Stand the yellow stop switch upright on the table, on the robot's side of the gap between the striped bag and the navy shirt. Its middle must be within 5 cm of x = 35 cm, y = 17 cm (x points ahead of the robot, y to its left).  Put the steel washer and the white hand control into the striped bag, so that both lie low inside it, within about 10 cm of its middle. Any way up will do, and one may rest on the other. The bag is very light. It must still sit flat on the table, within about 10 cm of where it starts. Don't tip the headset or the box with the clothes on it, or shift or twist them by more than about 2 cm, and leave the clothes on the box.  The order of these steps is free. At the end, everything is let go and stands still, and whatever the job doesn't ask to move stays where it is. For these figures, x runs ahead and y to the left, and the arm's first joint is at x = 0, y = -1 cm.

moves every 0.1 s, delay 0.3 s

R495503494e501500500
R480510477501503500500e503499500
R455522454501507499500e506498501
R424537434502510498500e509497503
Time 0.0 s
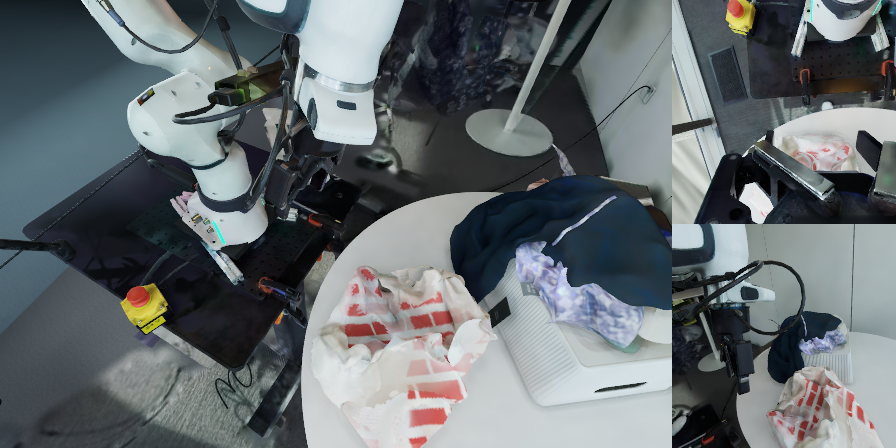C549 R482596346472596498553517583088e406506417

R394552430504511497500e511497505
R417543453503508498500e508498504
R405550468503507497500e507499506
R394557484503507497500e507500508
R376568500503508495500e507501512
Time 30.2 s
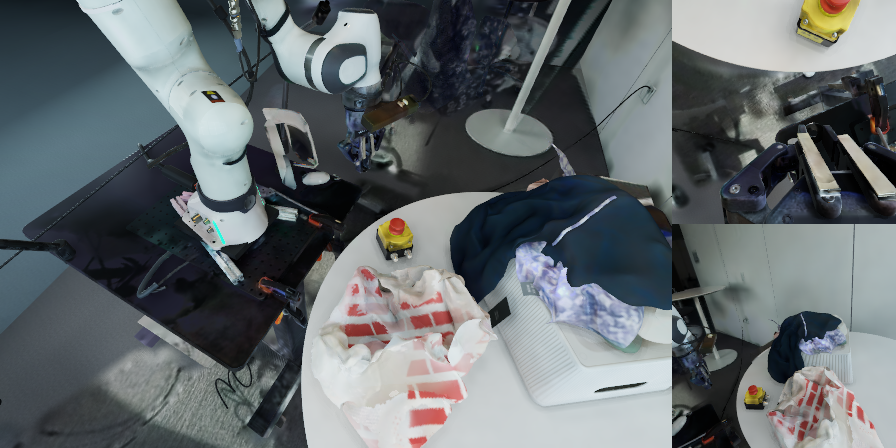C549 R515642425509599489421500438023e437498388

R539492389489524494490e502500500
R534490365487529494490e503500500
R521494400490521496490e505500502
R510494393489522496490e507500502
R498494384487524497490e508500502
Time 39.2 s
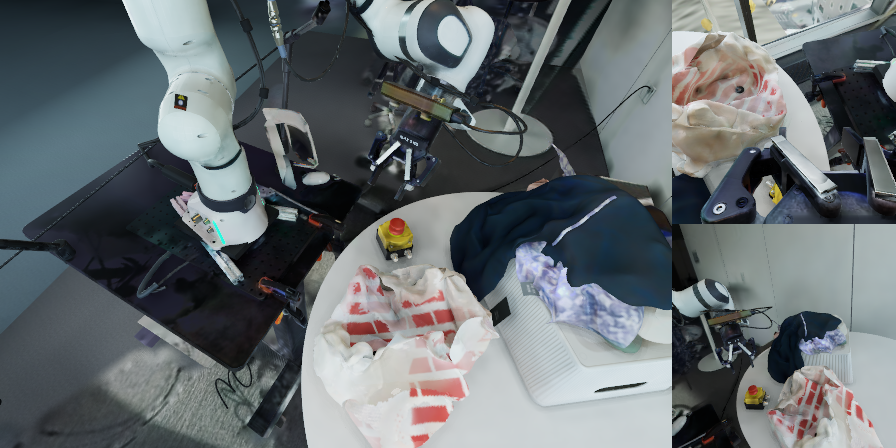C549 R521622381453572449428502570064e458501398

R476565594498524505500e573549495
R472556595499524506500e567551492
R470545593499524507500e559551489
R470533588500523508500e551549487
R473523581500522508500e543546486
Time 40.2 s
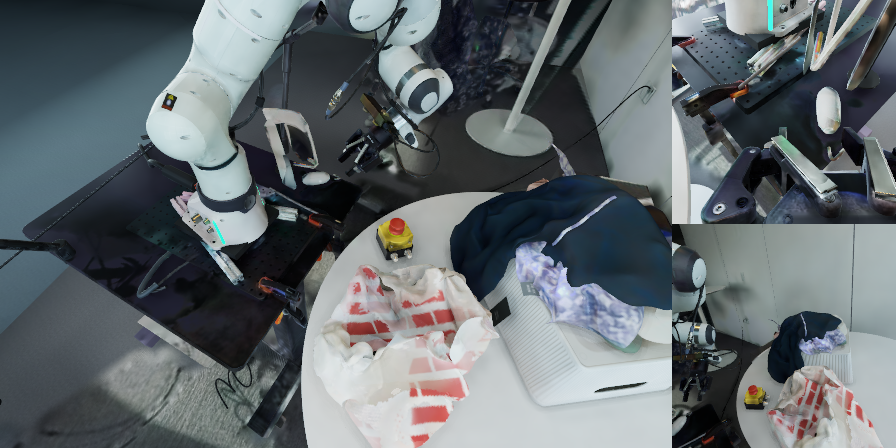C549 R501657445424560475470501595064e500528400

R500497504500504501500
R500496503
R500496502
R500496502
R500497501
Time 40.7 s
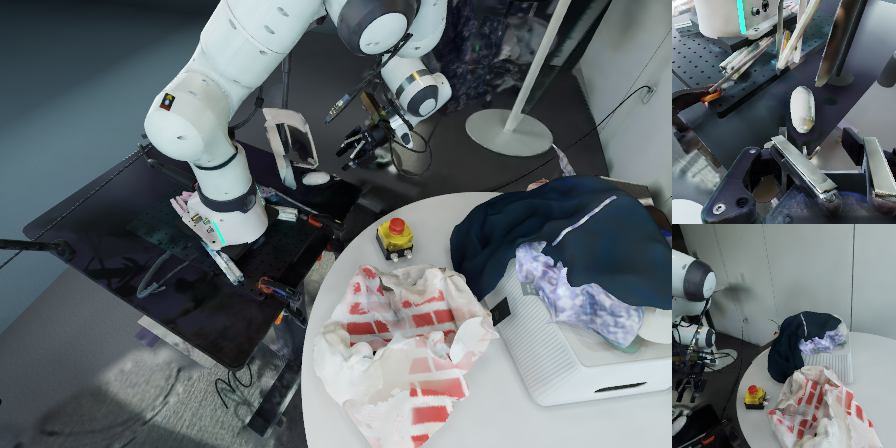C549 R500659452421557480476500597064e504533398

hold
hold
hold
hold
hold
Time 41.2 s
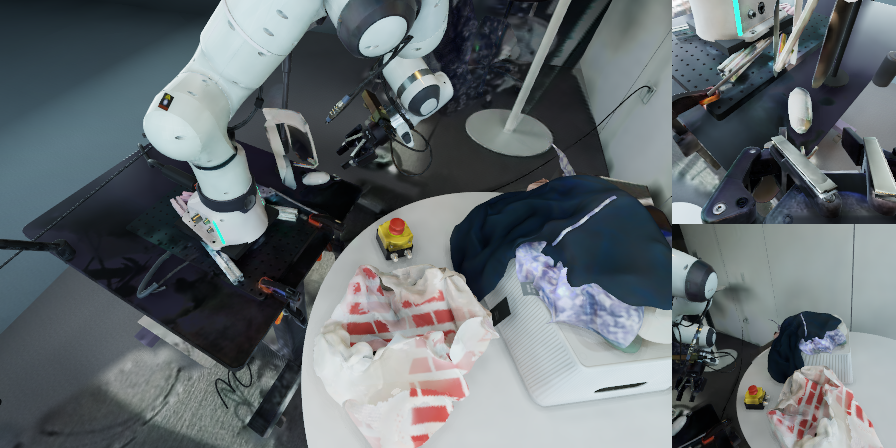C549 R500658452420557482478500598064e504533397

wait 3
R490507494500498500500
R481514489500497500500
R472521486500496499500
R468528485501496498500
R468532484501497497500
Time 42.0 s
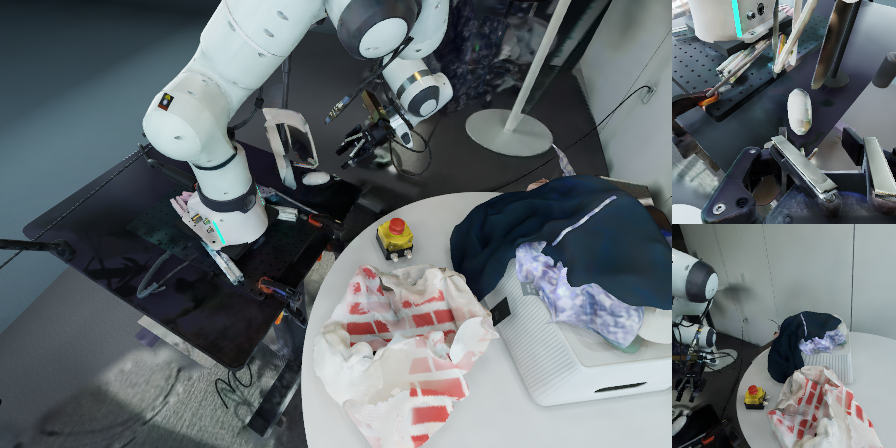C549 R499658453420557482478500598064e505533396

R469533484501498497500
R475529487501499497500
R480525489501499496500
R490518492501499496500
R497513494501499496500
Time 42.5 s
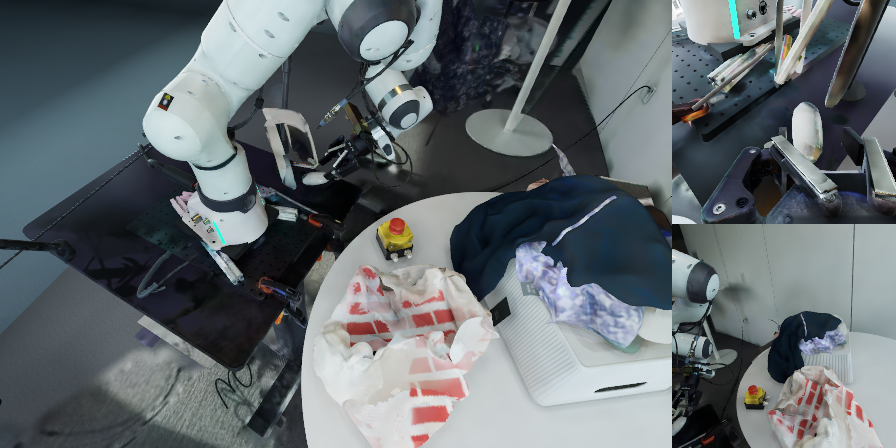C549 R487664449419555479475500597064e505534396

R501510495501499496460
R503510496501499496460
R503510496501499496460
R503509496501499496460
R503509496501499496461
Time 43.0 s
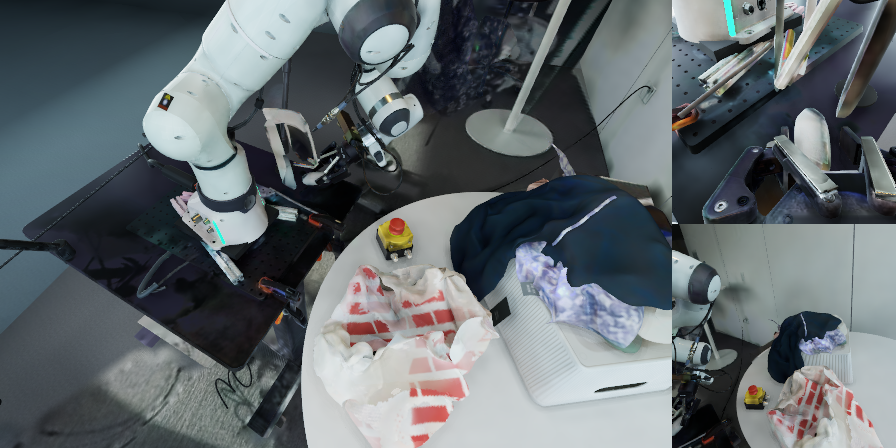C549 R481668447419554479475500597054e506535396

R503509496501499496461
R513502499501499496461
R523495501501499496490
R537481502501499496490
R549467503500499496490
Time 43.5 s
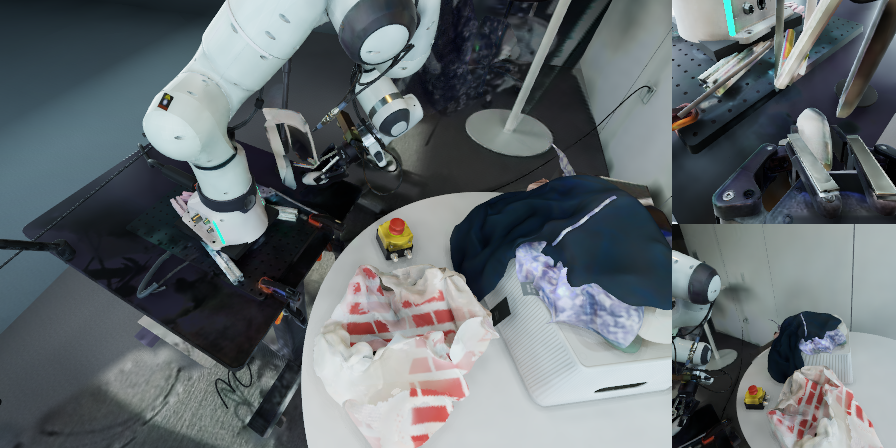C549 R481668447419554479475500597039e506535395

R551450496
R549440491
R545435488
R542433487502497501490
R535432481503493501490
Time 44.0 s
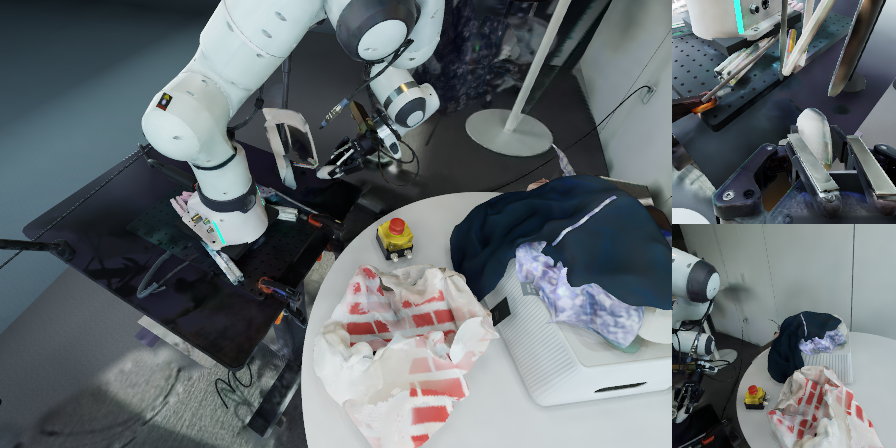C549 R492663448420557480477501597039e505533395

R530432476504490501490
R519437470505485500490
R512442466505482499490
R505459473504485499490
R502475481502489499490
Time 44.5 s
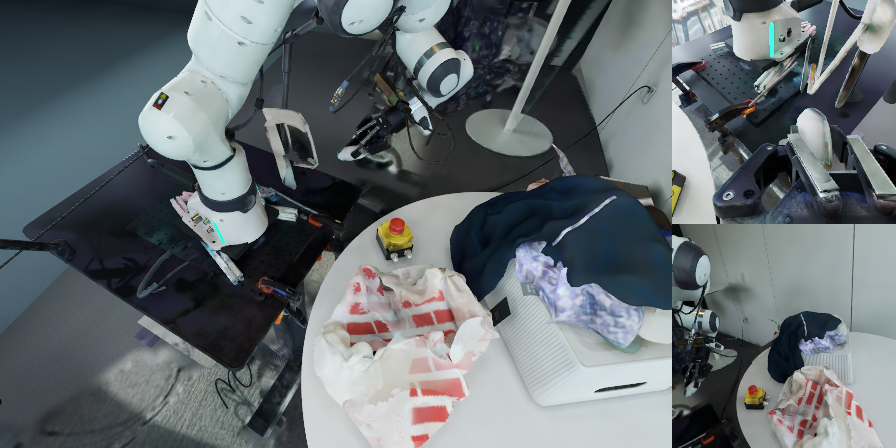C549 R508640441422557476472501596039e497524393

R499487487501493499490
R498493490501495500490
R499495491501495500490
R500495491501496500490
R501494493501497500490
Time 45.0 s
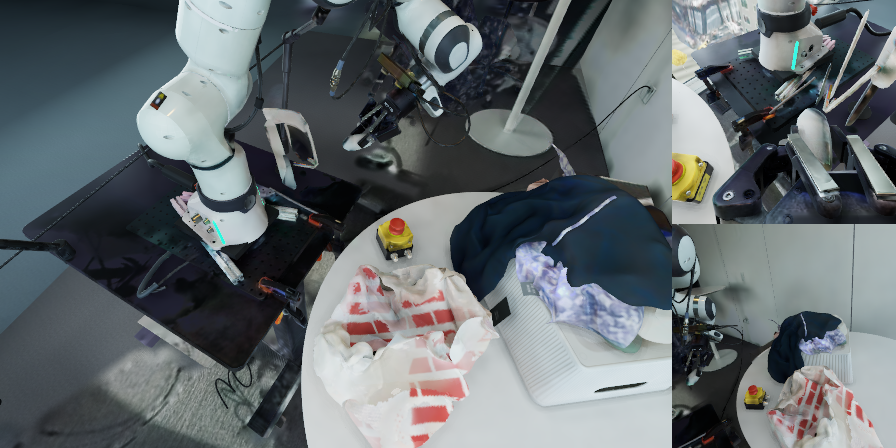C549 R510629436425559470462498592039e490517393

R501494495
R501496497
R500498499
hold
hold
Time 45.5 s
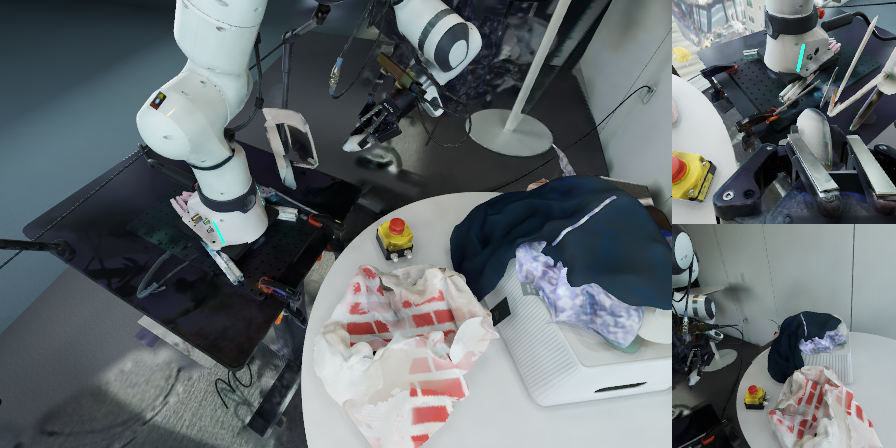C549 R510627434426559468459497591039e489516393

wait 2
R500501502
R500501502
R500501502
R500501502
R500501502
R500501502
R500501502
R500501502
R500501502
R500501502
hold
R503502499500500499490e501501500
R509507490500499497490e499499498
R520513476501497493490e495496496
R532520458502495489490e490493493
R543525438503493485490e484488491
R550525419502490482490e477483490
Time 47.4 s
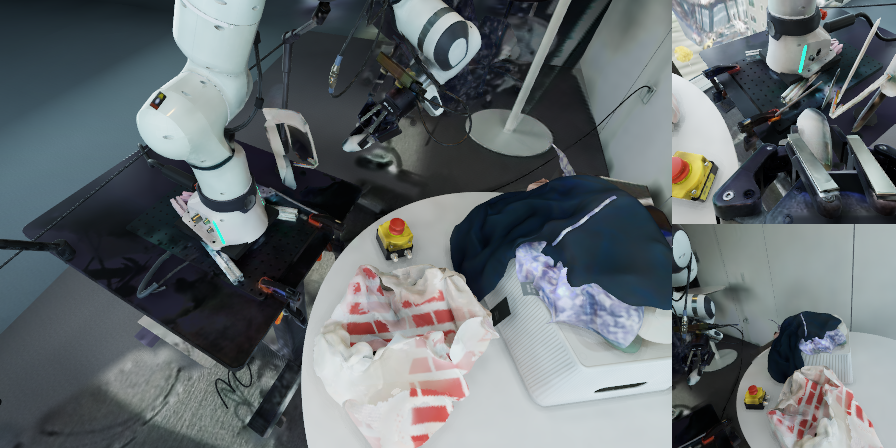C549 R511628433427560467457498590039e488516393

R554521403502485480490e469478491
R554514391501480479490e462475493
R552505382500476479490e456472495
R546495376498471481490e452471498
R538486374497467483490e448471502
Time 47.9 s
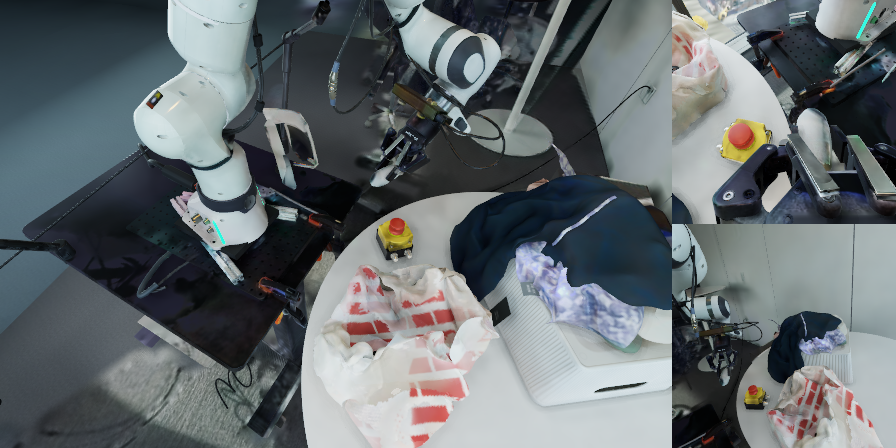C549 R526637412440571463450503587039e486514389

R527478377495463487490e446472505
R515472384494460491490e444473509
R502468395494458495490e443475513
R489467410494457499490e443478518
R477467425494456503490e444480522
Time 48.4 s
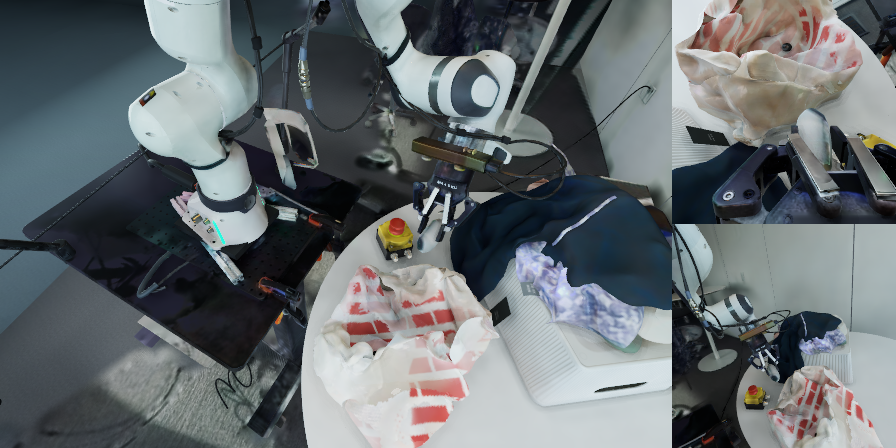C549 R547638360476581446424519562039e473506384

R467470443495456506490e445483526
R459474460496457509490e448486529
R454478477497459510490e450489531
R451483491497460510490e454492533
R450487503498463510490e458494534
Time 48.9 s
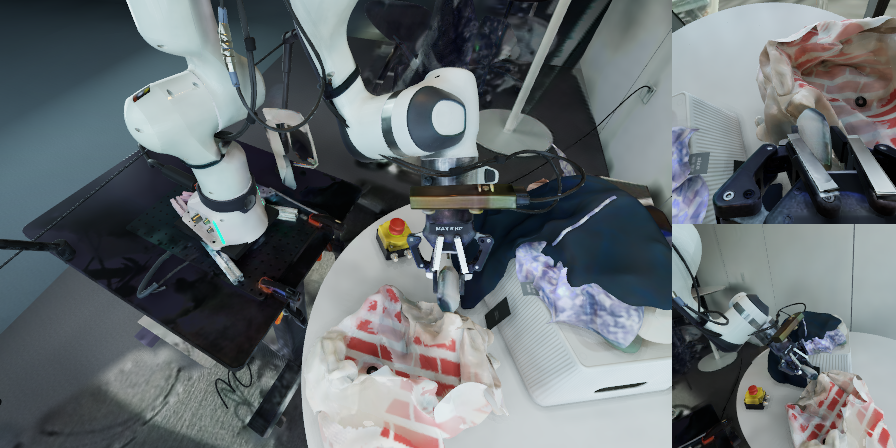C549 R544629325507577436403520513039e456500387

R450490512499466510490e462496534
R453492518500469509490e466498533
R458493522501473507490e470499531
R464493522501477505490e475500529
R472494520501482504490e480501525
